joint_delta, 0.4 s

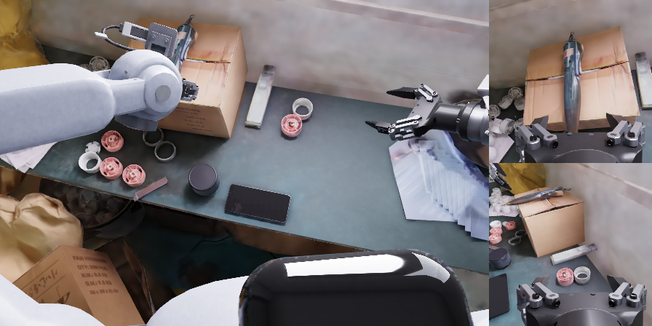R joints 21 -3 -69 111 67 -14 -33, 461 -271 275, 55 61 -57, 75 -66 1, 89. L joints 115 49 -76 -116 -141 22 -53, 541 166 296, 58 4 -82, -26 -94 -23, 89. Camera 57 41 989, 39 -3 -92, -8 -100 0

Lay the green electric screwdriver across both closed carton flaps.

L478502513484491492502501
